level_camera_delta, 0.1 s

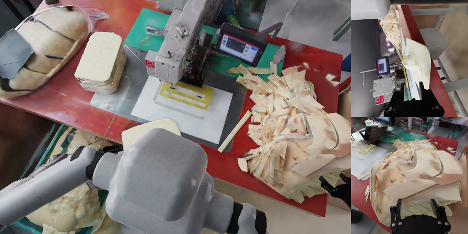R 572 846 88, -12 60 79, 99 1 14, 70. L -250 1001 235, 92 21 32, -21 98 -4, 35. Camera 1050, 0 93 36, 100 0 0

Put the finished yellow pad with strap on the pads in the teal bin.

L480526482499495492501
